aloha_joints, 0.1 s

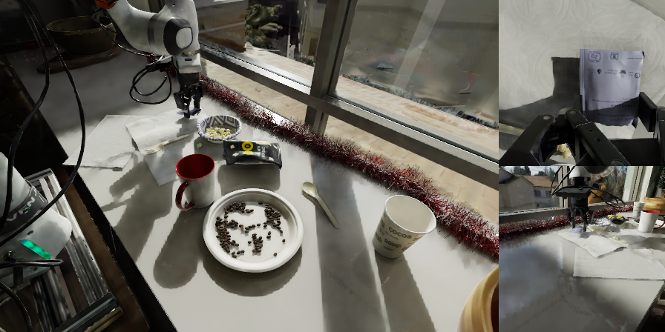R joints -2 24 20 -123 -13 144 96, 530 183 30, -4 2 -100, 93 38 -3, 56. Camera 141 -537 490, 51 54 -67, 74 -68 1
[-0.041, 0.419, 0.358, -2.149, -0.221, 2.515, 1.677, 0.64]

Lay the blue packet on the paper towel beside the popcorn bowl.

[0.003, 0.445, 0.316, -2.148, -0.287, 2.568, 1.747, 0.49]
